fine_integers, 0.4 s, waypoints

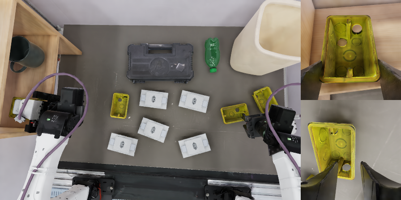R 323 -357 87, 26 -20 -94, -95 -23 -21, 34. L 332 440 260, 12 98 -14, 99 -11 1, 75. Camera 314 -1 861, 11 6 -99, 4 -100 -6
32289,-35729,8745,-23969,19469,-5190,3428,33175,43976,25986,-13929,-12574,-12314,7531

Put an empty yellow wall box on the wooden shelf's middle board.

32447,-35817,7644,-23982,19415,-5200,3450,33145,43949,25975,-13977,-12602,-12295,8794
